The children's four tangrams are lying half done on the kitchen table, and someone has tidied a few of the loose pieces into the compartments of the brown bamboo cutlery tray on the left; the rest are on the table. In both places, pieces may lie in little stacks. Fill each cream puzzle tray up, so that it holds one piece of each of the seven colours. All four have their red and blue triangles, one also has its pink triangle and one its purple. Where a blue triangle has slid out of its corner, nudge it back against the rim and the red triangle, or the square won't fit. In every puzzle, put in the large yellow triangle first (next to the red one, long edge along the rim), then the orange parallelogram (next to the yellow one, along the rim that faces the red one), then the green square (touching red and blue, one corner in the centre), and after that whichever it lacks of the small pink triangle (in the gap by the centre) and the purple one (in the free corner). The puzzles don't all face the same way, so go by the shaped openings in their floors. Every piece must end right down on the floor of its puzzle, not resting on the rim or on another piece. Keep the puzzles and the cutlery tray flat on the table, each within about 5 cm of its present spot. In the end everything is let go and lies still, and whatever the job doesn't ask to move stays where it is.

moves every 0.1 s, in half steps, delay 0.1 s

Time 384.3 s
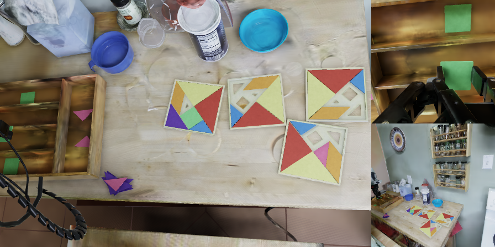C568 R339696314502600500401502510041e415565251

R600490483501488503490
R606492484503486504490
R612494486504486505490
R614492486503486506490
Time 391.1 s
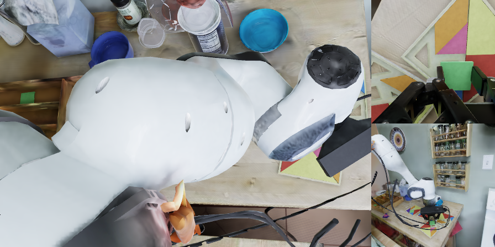C568 R522709304501600499413500450041e458561254

R504506500502494501490
R506502501504494500490
R504500502504494500490
R504500502504494500490
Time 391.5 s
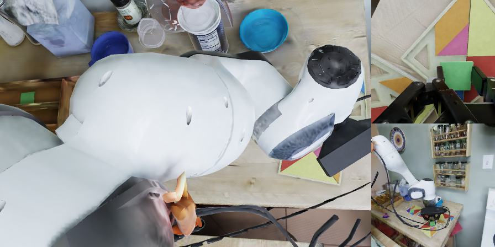C568 R522710304501600498413500450041e458562255

R504498502504494500490
R505498503
R505498503
R504496502
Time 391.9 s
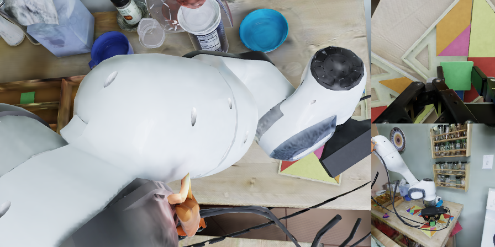C568 R523711304500600499414500448041e458562255

hold
R497498501
R496498500
R496498500
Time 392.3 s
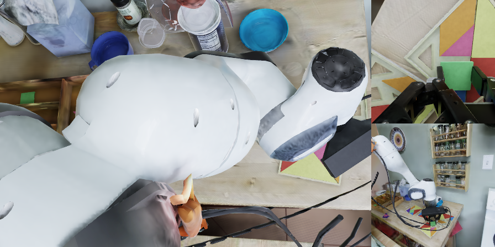C568 R523711304501600500415501448041e459562255

R496498498
R496498498
R496500495
R496500495
R497500496
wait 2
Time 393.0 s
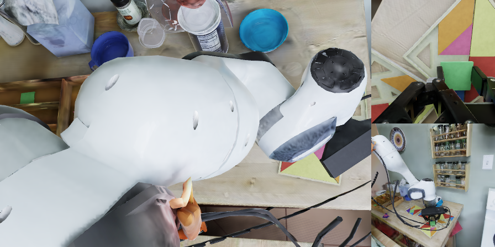C568 R523710304500600500415501448041e459562254

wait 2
R501506498
R502512496
R502516496
R501518498
R503516499
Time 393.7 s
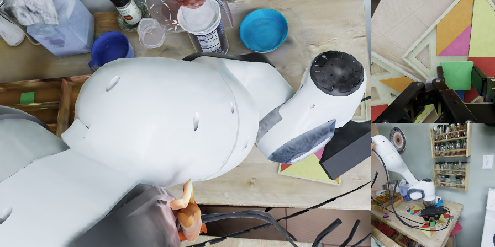C568 R522711304500600501414501448041e459562254

R504514500
R506512501
R506512501
R506510501
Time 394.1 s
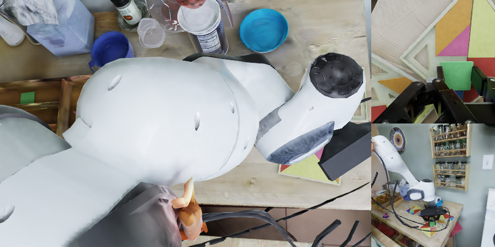C568 R522711304500600501414501448041e459562254

R506508501
R505504503
R506500506
R504498505
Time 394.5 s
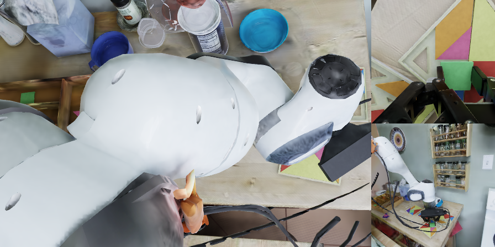C568 R523713303501600500415501448041e459562256

R503498504
hold
hold
hold
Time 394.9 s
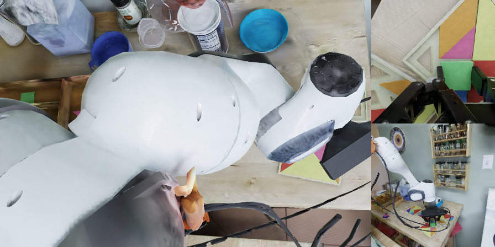C568 R523713304501600500415501448041e459563256

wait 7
R496500500
hold
hold
hold
hold
hold
R500500500500498500514
R500502500500498500505
R500502500500498500505
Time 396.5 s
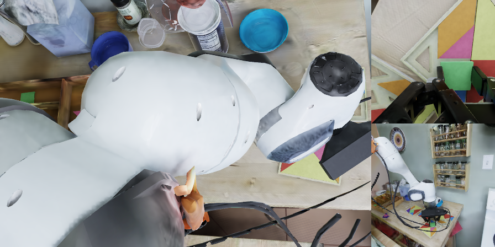C568 R523713304501600500415501448045e459563256

hold
hold
hold
R503502499
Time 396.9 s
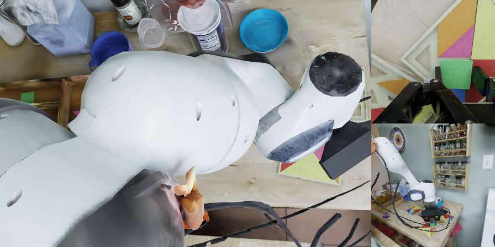C568 R523713304501600500415501447046e459563256

R506502501
R508500502
R509500505
R511500506
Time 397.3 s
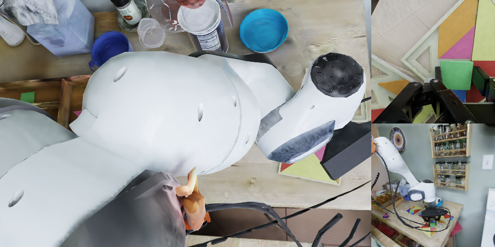C568 R523713304500600500415501447046e459563256

R510502507
R508502507
R507502504
R504502502
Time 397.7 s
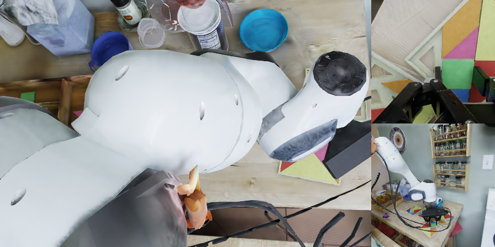C568 R524713304501600501415501447046e460563257

R504502502
hold
hold
hold
hold
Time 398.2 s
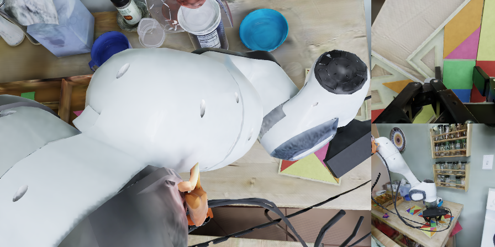C568 R524713305501600500415501447046e460563257

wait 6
R498502499
hold
R500504500
R500504500
hold
